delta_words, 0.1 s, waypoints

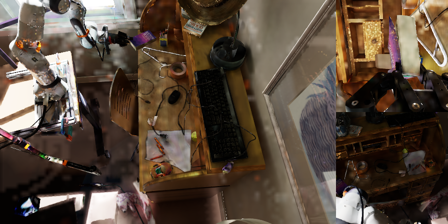R -270 1202 1168, 100 8 -4, -8 100 4, 28. Camera 1320, -1 90 44, 100 1 0

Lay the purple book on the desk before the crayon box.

R down 27 away 89 tipnear 2 tipright 1 close 28
